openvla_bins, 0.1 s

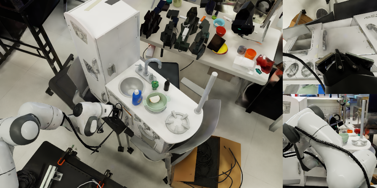R -133 104 1429, 55 7 83, -57 -70 43, 0. Camera 1434, 0 -52 -85

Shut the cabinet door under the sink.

128 128 128 128 128 128 0
